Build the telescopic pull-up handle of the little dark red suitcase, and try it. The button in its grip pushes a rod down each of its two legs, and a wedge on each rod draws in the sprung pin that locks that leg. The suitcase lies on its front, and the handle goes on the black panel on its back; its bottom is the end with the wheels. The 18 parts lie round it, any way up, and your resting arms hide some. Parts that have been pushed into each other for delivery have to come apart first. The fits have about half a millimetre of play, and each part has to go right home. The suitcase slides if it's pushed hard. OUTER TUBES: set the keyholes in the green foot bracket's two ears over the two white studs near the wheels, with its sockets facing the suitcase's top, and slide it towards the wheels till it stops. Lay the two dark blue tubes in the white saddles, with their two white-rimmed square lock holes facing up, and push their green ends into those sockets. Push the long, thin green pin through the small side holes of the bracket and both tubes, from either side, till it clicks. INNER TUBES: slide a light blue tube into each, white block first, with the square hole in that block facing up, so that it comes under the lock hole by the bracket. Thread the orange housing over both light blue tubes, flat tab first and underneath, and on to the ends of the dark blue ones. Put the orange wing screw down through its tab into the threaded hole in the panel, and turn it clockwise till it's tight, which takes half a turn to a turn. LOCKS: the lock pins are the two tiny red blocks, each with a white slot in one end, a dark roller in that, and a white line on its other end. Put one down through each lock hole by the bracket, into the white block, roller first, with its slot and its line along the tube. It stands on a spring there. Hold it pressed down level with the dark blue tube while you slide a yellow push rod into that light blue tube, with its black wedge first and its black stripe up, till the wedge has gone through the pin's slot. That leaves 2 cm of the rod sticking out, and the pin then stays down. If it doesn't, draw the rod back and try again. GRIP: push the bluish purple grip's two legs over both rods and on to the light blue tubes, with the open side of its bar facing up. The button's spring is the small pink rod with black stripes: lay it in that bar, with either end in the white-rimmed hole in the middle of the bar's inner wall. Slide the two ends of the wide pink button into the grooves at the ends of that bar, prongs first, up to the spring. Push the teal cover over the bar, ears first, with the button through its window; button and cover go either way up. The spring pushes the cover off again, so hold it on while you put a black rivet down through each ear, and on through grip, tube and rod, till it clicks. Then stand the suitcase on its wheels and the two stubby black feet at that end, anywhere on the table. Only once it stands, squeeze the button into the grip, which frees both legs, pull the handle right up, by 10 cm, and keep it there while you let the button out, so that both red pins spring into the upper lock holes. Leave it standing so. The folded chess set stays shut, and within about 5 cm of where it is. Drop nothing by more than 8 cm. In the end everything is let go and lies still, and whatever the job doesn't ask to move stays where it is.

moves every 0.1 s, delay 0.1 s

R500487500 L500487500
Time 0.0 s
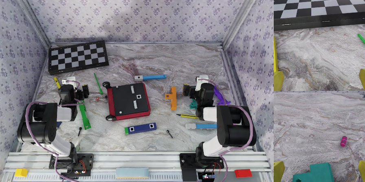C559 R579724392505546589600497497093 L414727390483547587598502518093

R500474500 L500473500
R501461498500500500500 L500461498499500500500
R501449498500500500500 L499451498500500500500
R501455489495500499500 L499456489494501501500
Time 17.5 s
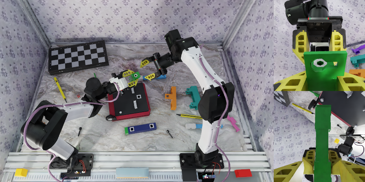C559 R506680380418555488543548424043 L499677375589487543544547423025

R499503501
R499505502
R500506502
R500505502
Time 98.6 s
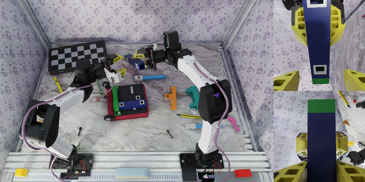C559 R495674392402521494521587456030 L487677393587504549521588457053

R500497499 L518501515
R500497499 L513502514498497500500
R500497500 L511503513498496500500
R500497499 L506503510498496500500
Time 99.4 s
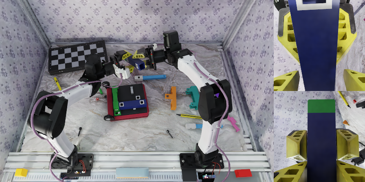C559 R495674392402521494521587456030 L494677397588503548520588457053

R500498499 L498502505498497500500
L498502504498497500500
L498502503498498500500
L499503502
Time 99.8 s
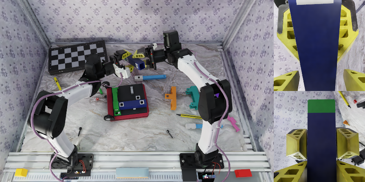C559 R495674392402521494521587456030 L494677398587503550521588457053

L499503501
L499502501
hold
hold
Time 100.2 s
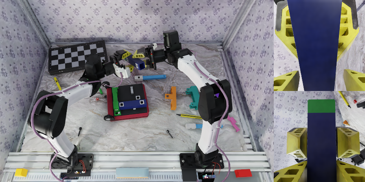C559 R495674392402521494521587456030 L494677399587504550521587456053

hold
L500500499500500500464
L501500499500500500464
L500500499500500500481
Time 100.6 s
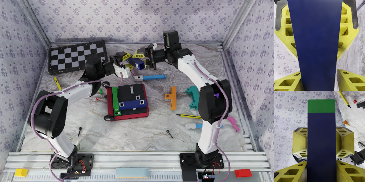C559 R495674392402521494521587456030 L494677399586504550521587456033

L500502499500501500488
L500502499500500500488
L501502498500501500488
L501501498
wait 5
R500499500501500500521
R500499500501500500521
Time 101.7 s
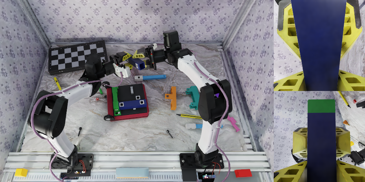C559 R495674392402521494521587456033 L494677399586504550522587456030

R500500500501500500515
R500504501
R500507502
R500507502
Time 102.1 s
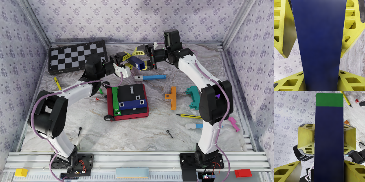C559 R495672391402520494521588458049 L494677399586504550522587456030

R512505503
R524502504
R530500503
R533496503
R525495499
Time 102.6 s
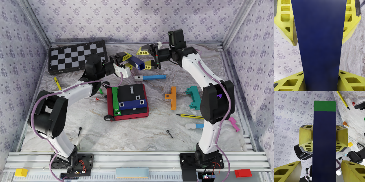C559 R501672393402521496521588458049 L494678399586504550521587456030

R517498496497497500500
R509502494496497500500
R504504496495497500500
R502505498495498500500
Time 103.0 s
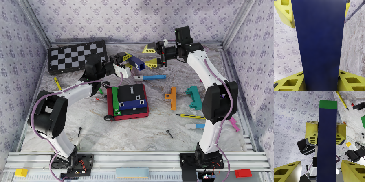C559 R507670393403522496522589459049 L494678399586504550521587456030

R502504499496498501500
R501504500496499501500
R501504501496499501500
R501505501496499500500
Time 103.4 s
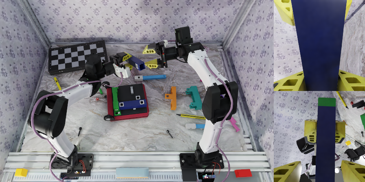C559 R507670392402522495522589459049 L494678399586504550521587456030

R501505502496499500500
R501505502
R500505501
R500503500
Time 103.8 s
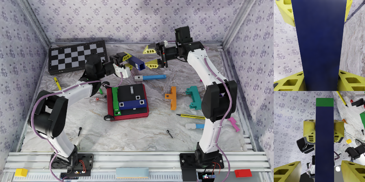C559 R507671392402521494522587457049 L494678399586504550521587456030

hold
hold
R509499500504505495500
R519498500508510489500 L501500499
R537500497514515479500 L501503498494498502490
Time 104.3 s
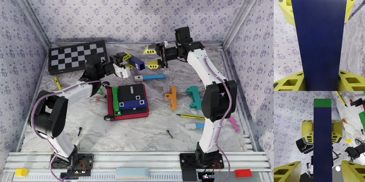C559 R508671393403522494523587456049 L494678399586504550521587456030

R551498491519518471500 L500506496487497504490
R563496480522517464500 L500513493477495507490
R570500472522515459500 L499513490471493510490
R574508464520511455500 L499510488468490512490
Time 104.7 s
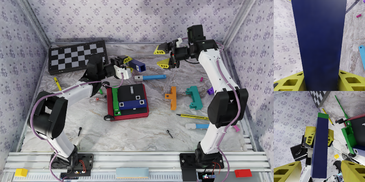C559 R525669391413547518540586469049 L495684397585518549517579441030

R578515460517508452500 L497511488467489514490
R579518454514504451500 L496519486465487517490
R580518451512501451500 L493527484463487521490
R579518447511497451500 L492534481462487524490
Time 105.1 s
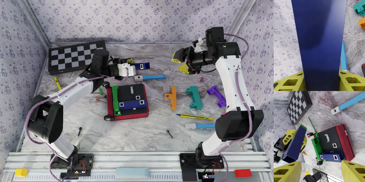C559 R544670382436570533567571478049 L496687394578539548514564424030

R579517445511494450500 L491541479461487527490
R574517447510491452500 L489554477459486532490
R569516452509490454500 L486561472458486536490
R559516461508490459500 L483558470461488538490
